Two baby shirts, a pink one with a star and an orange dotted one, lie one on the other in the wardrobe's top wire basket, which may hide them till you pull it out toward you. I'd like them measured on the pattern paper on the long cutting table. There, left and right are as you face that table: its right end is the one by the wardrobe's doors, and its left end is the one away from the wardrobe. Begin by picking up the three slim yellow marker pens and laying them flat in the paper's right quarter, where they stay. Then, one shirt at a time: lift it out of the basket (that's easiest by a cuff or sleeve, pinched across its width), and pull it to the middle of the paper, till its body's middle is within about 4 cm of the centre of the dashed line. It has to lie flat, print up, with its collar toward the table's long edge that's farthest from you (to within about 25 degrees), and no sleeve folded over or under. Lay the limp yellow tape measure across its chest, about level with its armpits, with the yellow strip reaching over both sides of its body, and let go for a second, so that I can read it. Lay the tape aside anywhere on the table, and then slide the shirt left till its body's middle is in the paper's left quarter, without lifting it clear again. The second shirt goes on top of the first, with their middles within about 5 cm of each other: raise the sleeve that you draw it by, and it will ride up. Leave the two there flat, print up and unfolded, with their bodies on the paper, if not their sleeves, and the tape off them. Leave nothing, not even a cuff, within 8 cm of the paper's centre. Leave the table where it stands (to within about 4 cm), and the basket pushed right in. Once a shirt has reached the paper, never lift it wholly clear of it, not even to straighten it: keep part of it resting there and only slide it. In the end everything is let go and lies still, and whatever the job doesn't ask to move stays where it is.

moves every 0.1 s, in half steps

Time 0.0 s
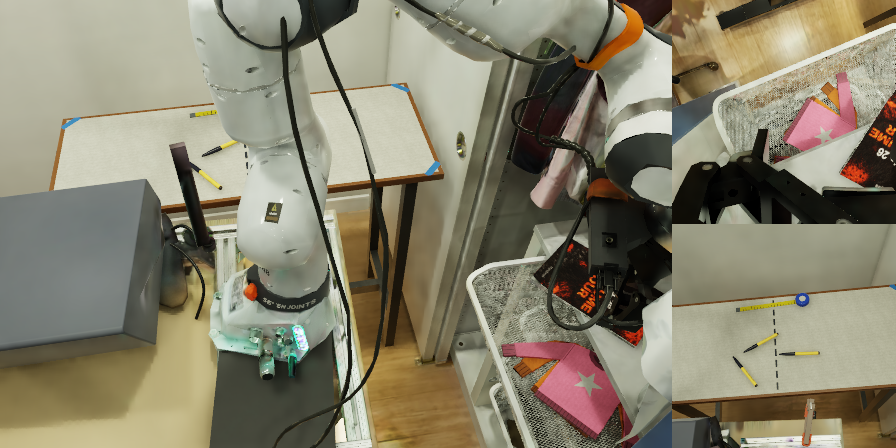C549 R592673365483598511522493597089e493563386

R495514516500494500500
R488528534500488497500
R483540547499484496500
R481540549499482496500
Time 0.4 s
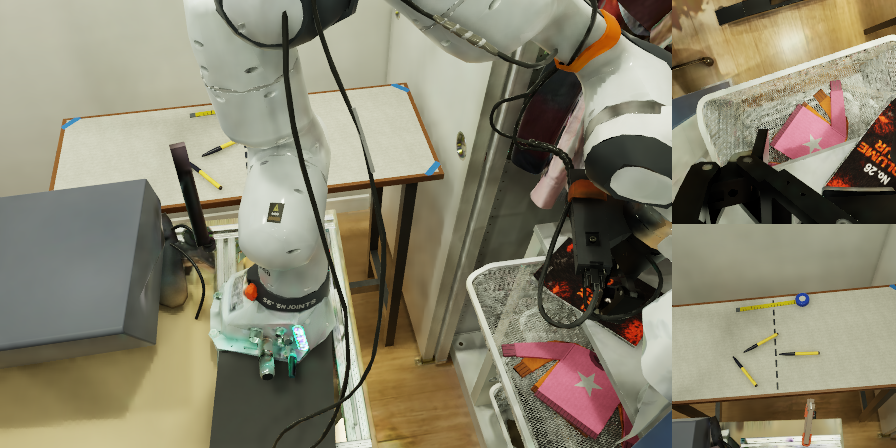C549 R589679372484598510512492599089e492563387

R481540549499482496500
R483542547499482496500
R481542549501482494500
R481540549502482496500
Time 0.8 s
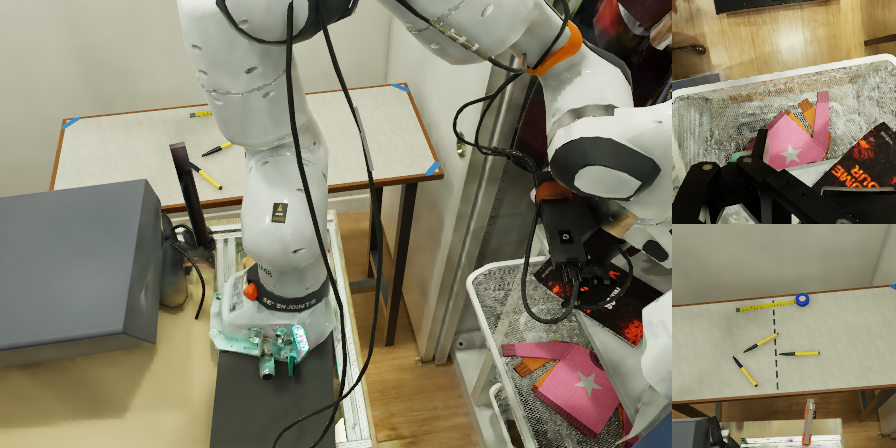C549 R585688383485599507498492600089e491563388

R482542550500482497500
R484542549500482497500
R484544549499482496500
R483542547501482494500
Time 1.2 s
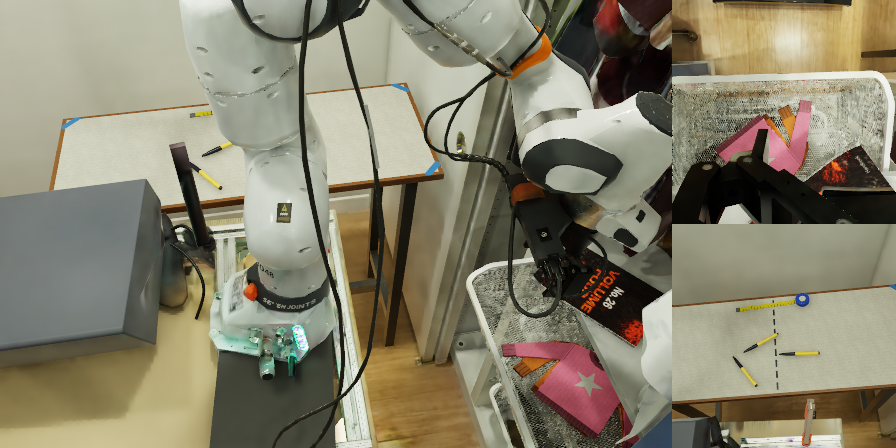C549 R581697393486599505484492598089e492563390

R482542550501482494500
R484540552500482497500
R482540553500482497500
R482538553502482496500
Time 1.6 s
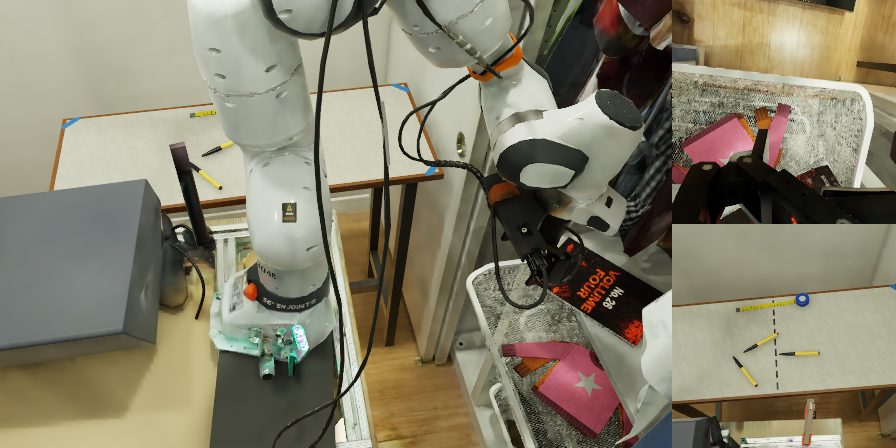C549 R577705404488599504470493595089e495563392

R478534554502482496500
R478534554500482497500
R477530557499482496500
R477530557501482494500
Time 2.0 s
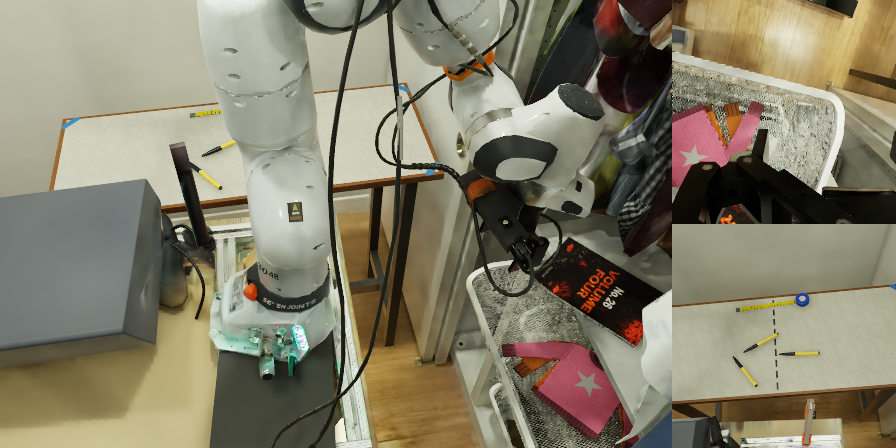C549 R572712416490599502457494590089e498564394

R474526556502480496500
R474526556500480497500
R475524558500482497500
R473522557500482497500
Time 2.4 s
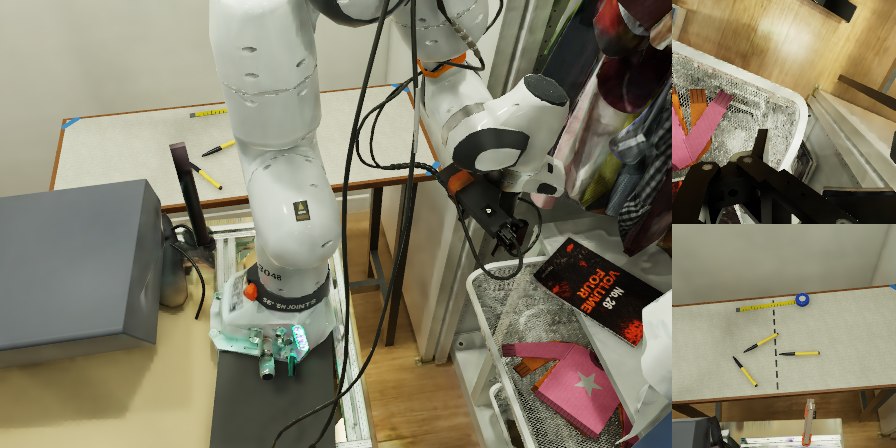C549 R567717428491600501444494582089e500564398

R470518557500482497500
R471516559501482494500
R469514560501482494500
R468512558500482497500
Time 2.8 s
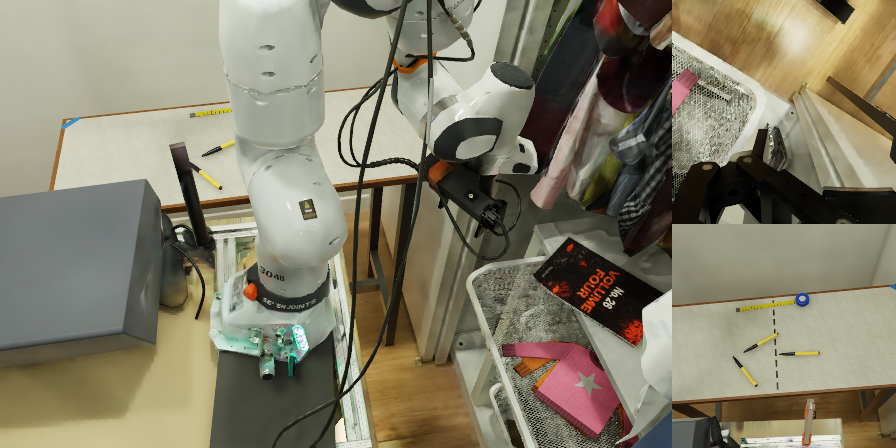C549 R560720440494600501432496573089e502565401

R470510557500482497500
R471508559500482497500
R464510556499482496500
R463508554499482496500
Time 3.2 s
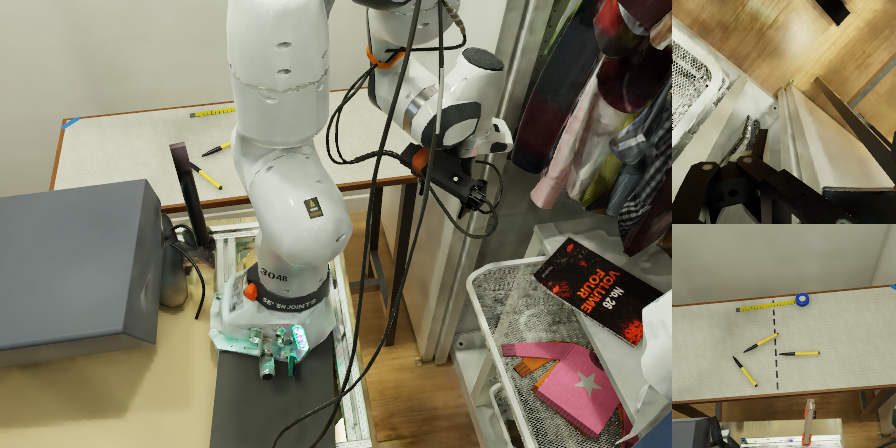C549 R553722452496600500422497563089e502566405

R459508552500482497500
R457508549500482497500
R456506548502482496500
R453506547501480494500
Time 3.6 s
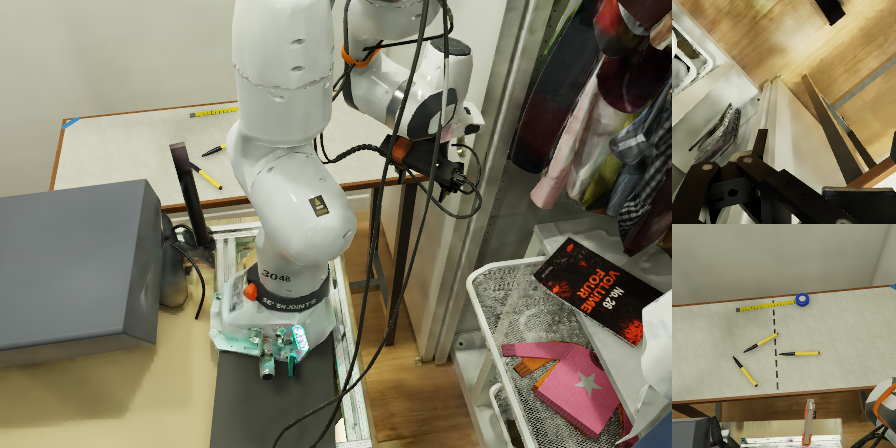C549 R543723463499600500414499551089e502566408

R448506541500480497500
R446506538499480498500
R444506536500480500494
R443506534500478500494
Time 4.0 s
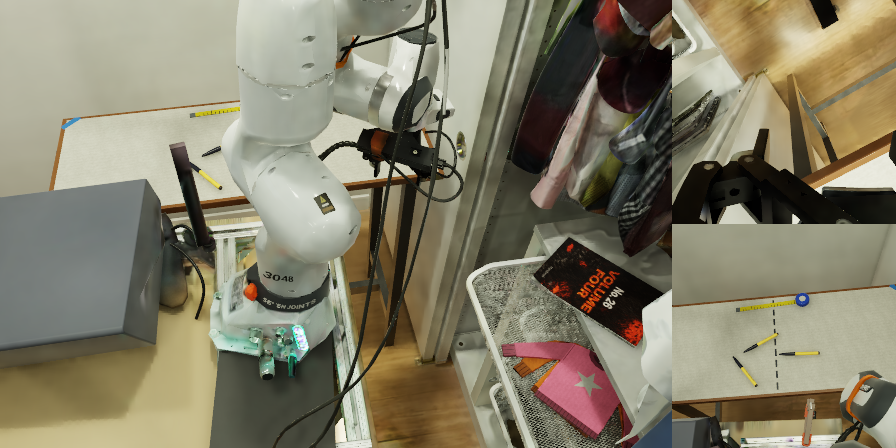C549 R531724471500600500407500536085e501567411

R441504528500478500492
R440504527500480500500
R438502523502480499494
R435504520502480499500
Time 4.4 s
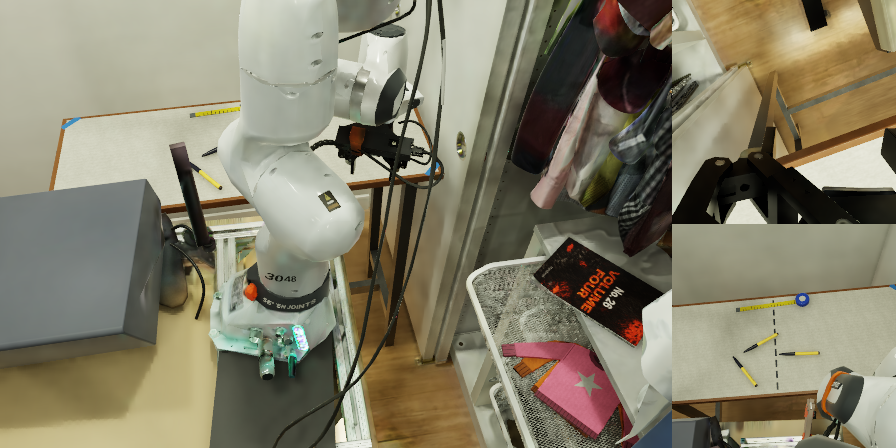C549 R518725476500600500402500521077e499567413

R436502515500480500495
R435502513500480500500
R433502514500480500495
R433502514500480500500
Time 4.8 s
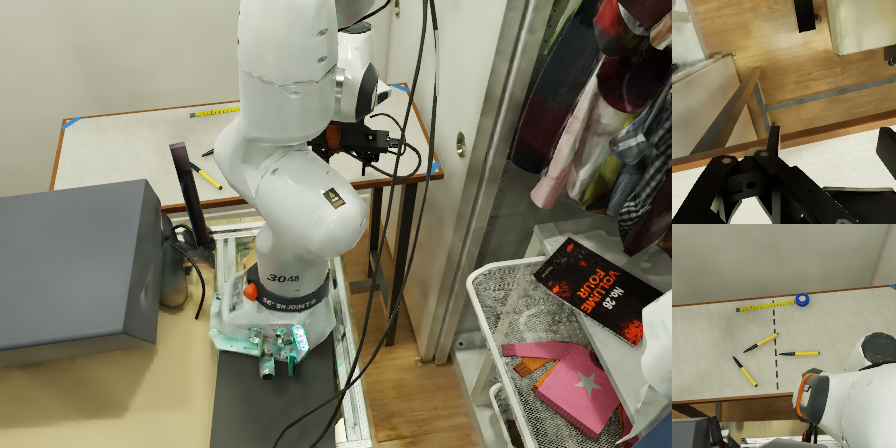C549 R504725479500600500400500505071e495567415

R436502515500482500494
R436502515500482500500
R433502514500480500494
R433502514500480500500
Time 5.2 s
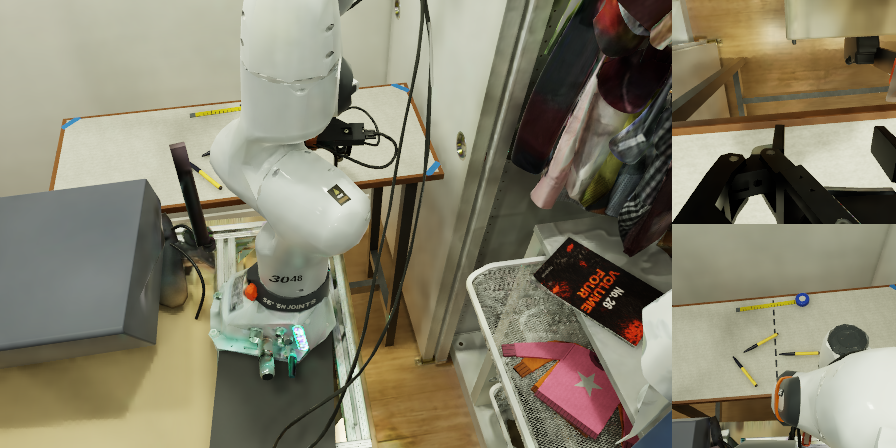C549 R490726482500600500401500490065e493567417

R436502515500480500495
R436502515500480500500
R435502516500482500495
R435502516500482500500
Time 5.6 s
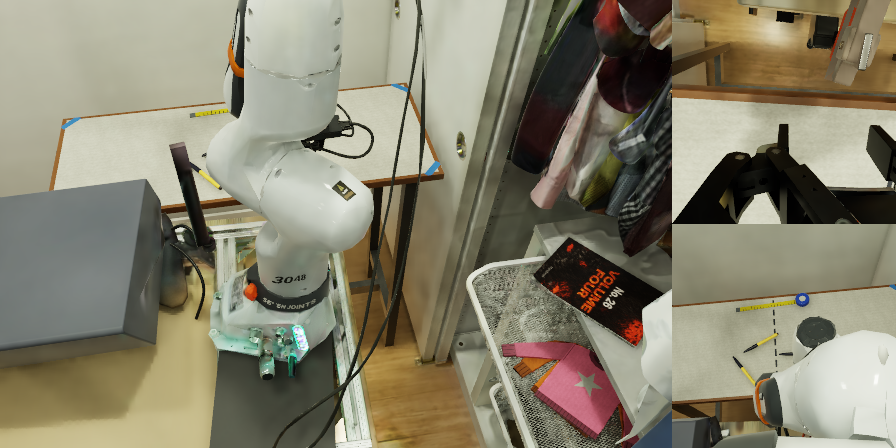C549 R476726485500600500403500475060e492568420

R435502516500480500494
R435502516500480500500
R436502515499480498494
R436502515499480498500
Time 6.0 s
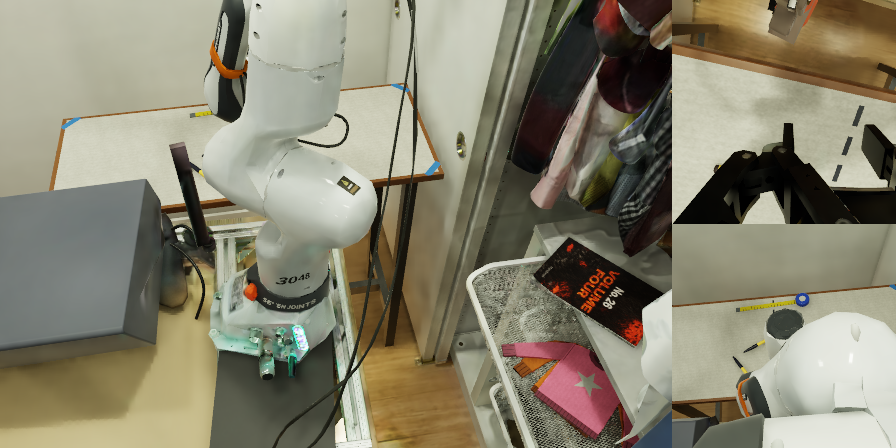C549 R462726488500600500408500460053e491570425

R435502516500482500495
R435504516500482500500
R436504515499480498494
R436502517499480498500
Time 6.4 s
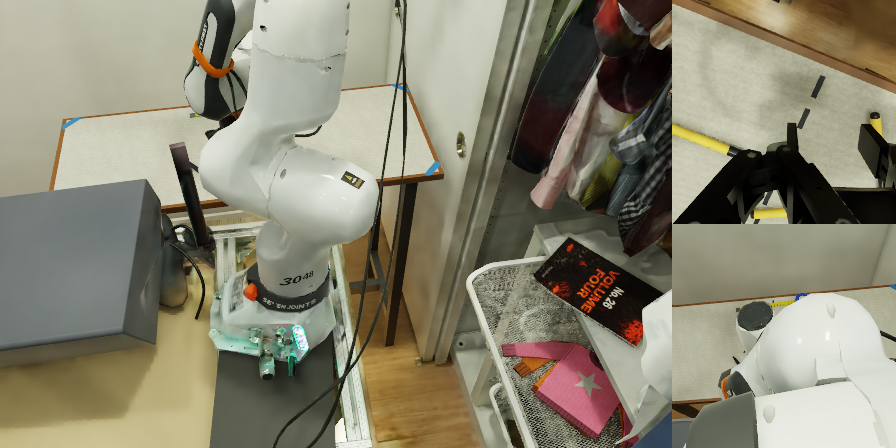C549 R448727491500600500415500447047e489573430

R436502517500480500494
R438502513500482500500
R464502509500490500500
R470502510500490500500
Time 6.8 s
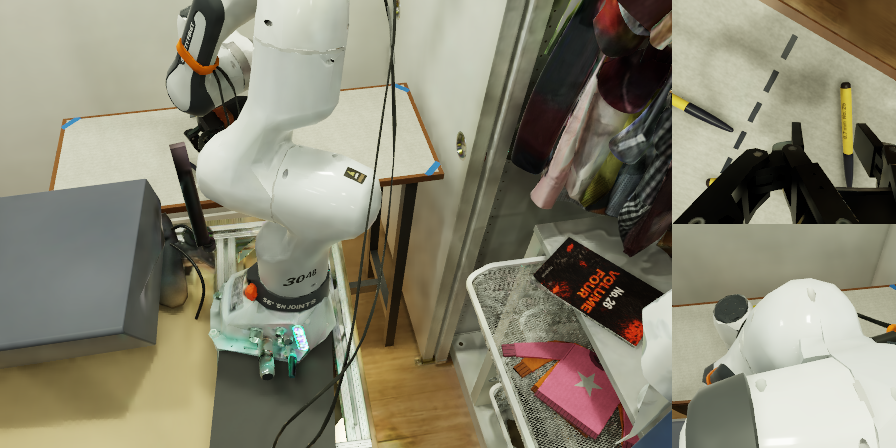C549 R437727493500600500422500437043e487575435

R469502508500488500500
R462502508499490498500
R473500507499492498500
R482500506500494500495
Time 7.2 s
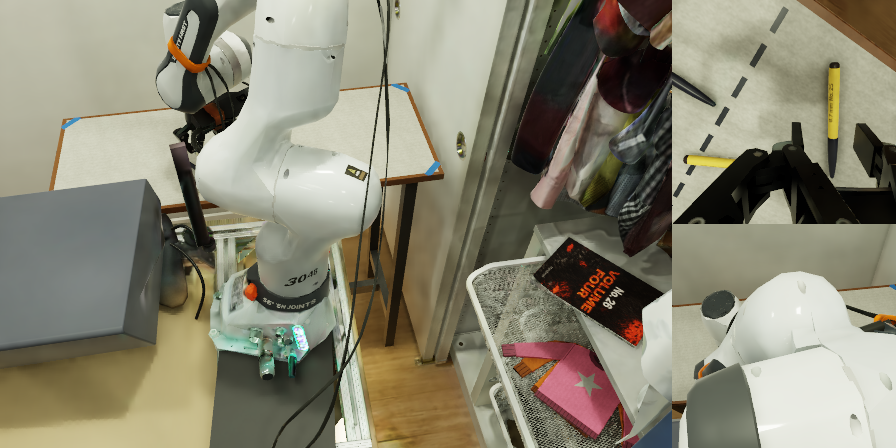C549 R430727495500600500427500432043e486577438

R484502505500494500495
R484502505500494500495
R484500505
R488500504500496500500
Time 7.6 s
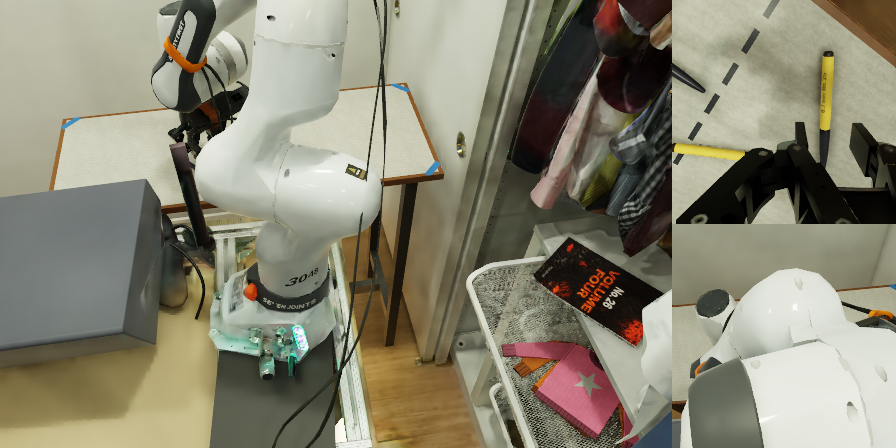C549 R427727495500600500429500430038e485578439

R486500505
R488500504500496500500
R492502503
hold
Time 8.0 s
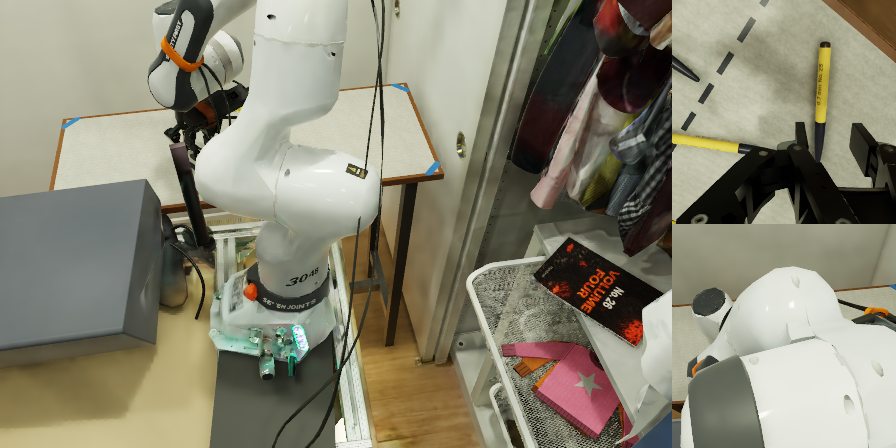C549 R425727496500600500430499428038e485579440

hold
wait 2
R500506500
R499512498
R497512500
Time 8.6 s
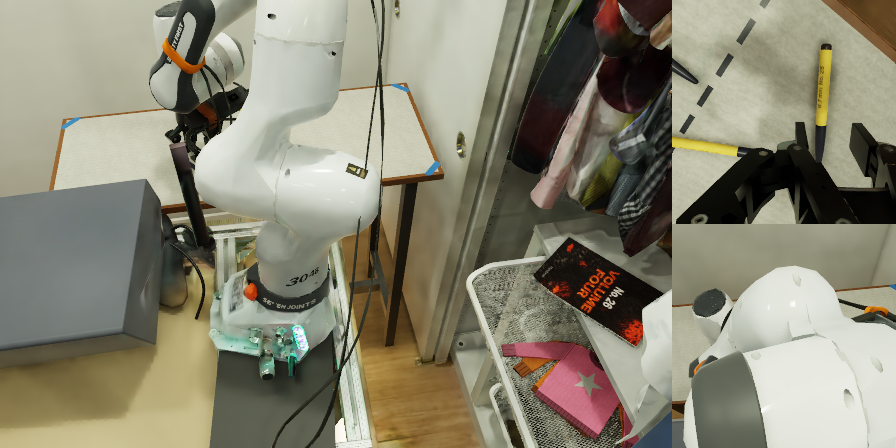C549 R425729495500600499430499428038e485579441

R496512501
R496512501
R496512501
R496512501
